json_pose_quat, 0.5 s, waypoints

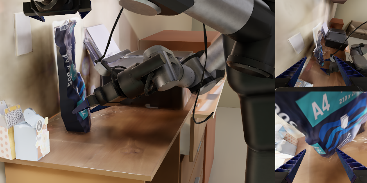R 504 -25 74, 88 -1 -47, -13 -96 -24, 103. L 517 67 365, 28 -89 -37, -94 -33 8, 102. Camera 26 1054 424, 26 -93 -24, -96 -27 0
{"right": {"position": [0.504, -0.025, 0.074], "rotation": [0.068, -0.849, 0.120, -0.510], "gripper": 0.103}, "left": {"position": [0.517, 0.067, 0.365], "rotation": [0.352, 0.685, -0.462, 0.439], "gripper": 0.102}}

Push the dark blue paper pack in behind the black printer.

{"right": {"position": [0.523, -0.049, 0.075], "rotation": [0.056, -0.847, 0.135, -0.512]}, "left": {"rotation": [0.352, 0.686, -0.463, 0.439], "gripper": 0.103}}
